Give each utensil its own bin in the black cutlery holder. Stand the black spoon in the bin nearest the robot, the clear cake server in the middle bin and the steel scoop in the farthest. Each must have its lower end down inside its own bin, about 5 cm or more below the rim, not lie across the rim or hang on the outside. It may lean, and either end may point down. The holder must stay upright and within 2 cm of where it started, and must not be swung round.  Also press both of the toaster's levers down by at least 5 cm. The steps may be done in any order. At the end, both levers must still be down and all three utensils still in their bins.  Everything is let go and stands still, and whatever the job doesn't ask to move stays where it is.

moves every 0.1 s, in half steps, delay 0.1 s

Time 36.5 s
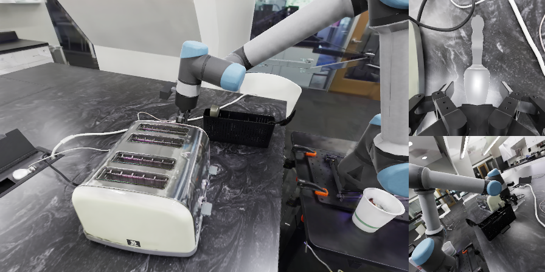C535 R481606401483598503515500599080

R490556503
R493540501
R495528502
R497516501500500500460
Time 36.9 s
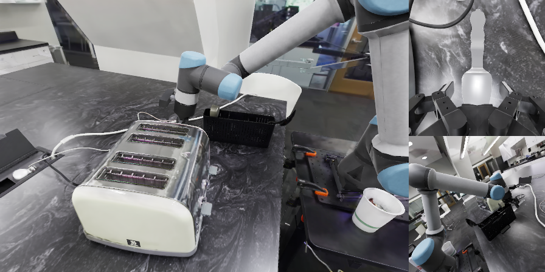C535 R480612401483598503515500599080

R499510502500500500460
R500506500500500500460
R500504500
R500504500500500500460
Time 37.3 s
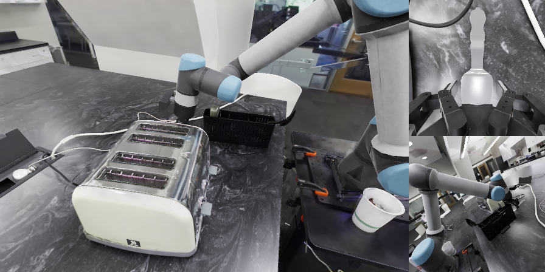C535 R480612401483598503515500599054

R500502500500500500460
R500500500500500500460
R500500500500500500460
hold
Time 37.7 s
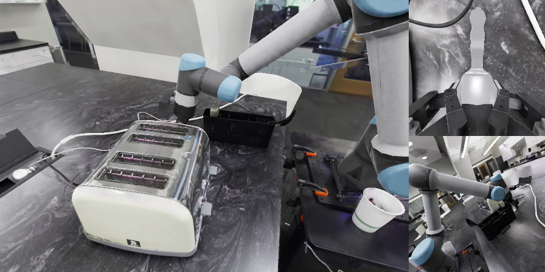C535 R479612401483598503515500599053

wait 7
R502478501
R502456501
R507416499495506496490
R510380496490514494490
R524348488474532483490
R539328484459550473490
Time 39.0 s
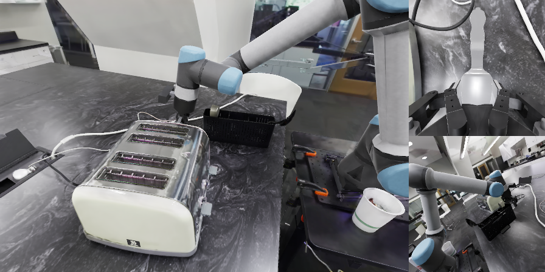C535 R481603400485599500518502598053

R553316476448568464490
R563310474439578458490
R569306470435584454490
R569302468432588450490
